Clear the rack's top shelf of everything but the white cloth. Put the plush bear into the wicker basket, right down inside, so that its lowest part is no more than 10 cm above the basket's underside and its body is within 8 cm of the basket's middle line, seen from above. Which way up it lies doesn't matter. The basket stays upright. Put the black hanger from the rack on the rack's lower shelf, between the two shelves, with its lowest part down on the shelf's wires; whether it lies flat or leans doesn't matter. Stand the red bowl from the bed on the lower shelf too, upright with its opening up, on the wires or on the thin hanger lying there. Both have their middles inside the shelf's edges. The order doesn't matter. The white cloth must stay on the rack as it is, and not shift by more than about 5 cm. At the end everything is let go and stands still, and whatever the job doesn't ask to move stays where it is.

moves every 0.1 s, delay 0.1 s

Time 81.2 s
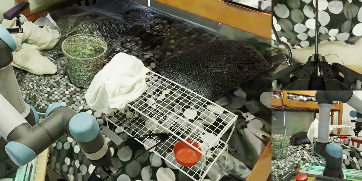C541 R477716382519598510569494428007

R501500500
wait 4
R512506508501500499493
R540524532504500498493
R574548568507499496493
R569545564507499496493
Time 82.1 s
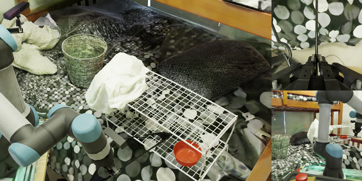C541 R482720386520597512569495428007

R584562594510498495493
R562548575508498496493
R564557591509498496493
R552551584508498497493
R538539565506498498493
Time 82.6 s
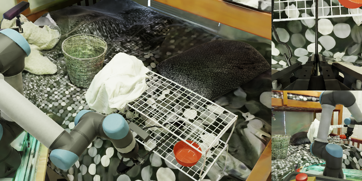C541 R503736410523595521571498429007

R524526544504499499493
R513514525
R507507512
R504503506
R502501502
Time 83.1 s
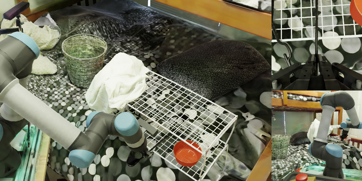C541 R509743421524594524571500430007

hold
hold
hold
R500499499500500500535
R500499499500500500535
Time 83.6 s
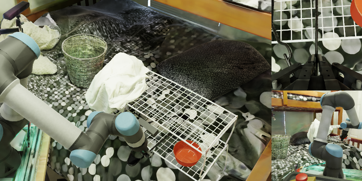C541 R509743422524594524571500430007

R500499500500500500535
R500500500500500500535
R499500500500500500523
R499500500500500500507
hold
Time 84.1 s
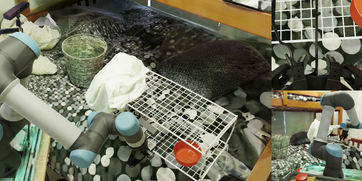C541 R510743422524594524571500430041

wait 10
R493487488
R474459465
R453433446
R446427443
R455441456
R468461472
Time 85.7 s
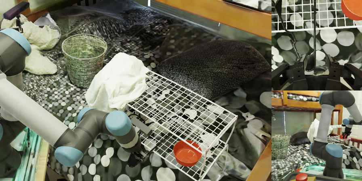C541 R501730411524594524571500430041

R482479485
R491490493
R495496497
R498499499
hold
